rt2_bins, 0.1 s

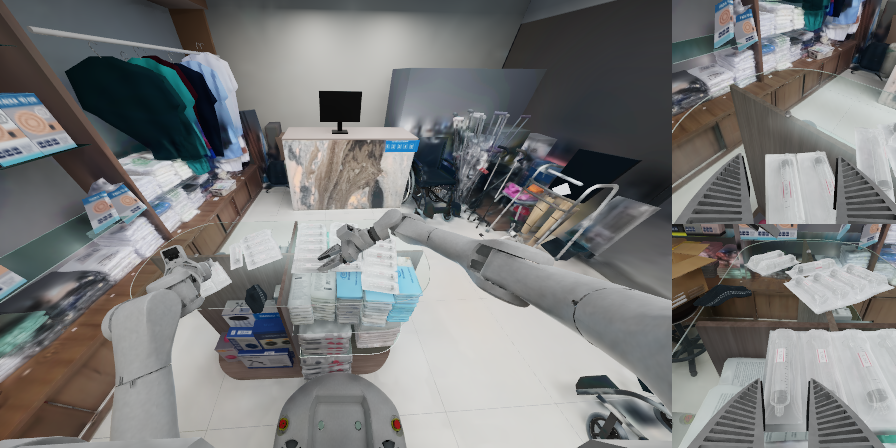R 554 82 27, -3 79 -62, 100 5 1, 46. L 476 524 89, 63 52 -57, 64 -77 0, 90. Base. Camera 55 24 632, 78 0 -62, 0 -100 1

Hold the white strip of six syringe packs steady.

0 129 128 129 128 128 128 160 128 128 128 128 128 128 62 128 128 128
